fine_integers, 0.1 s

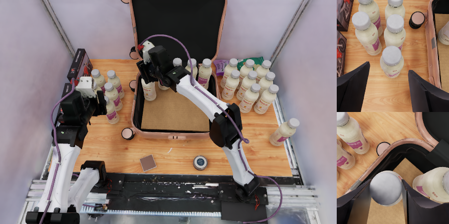R 437 146 238, 61 63 -48, 72 -69 0, 40. L 264 322 247, 92 5 -39, 5 -100 -1, 57. Camera -189 -25 961, 51 6 -86, 10 -100 -2
43716,14593,23764,-22152,-9440,-13141,3976,26404,32225,24696,-25873,-650,-17160,5656

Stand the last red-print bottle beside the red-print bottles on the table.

43448,14299,26778,-21718,-9253,-13632,2450,26398,32242,24675,-25874,-670,-17154,5650
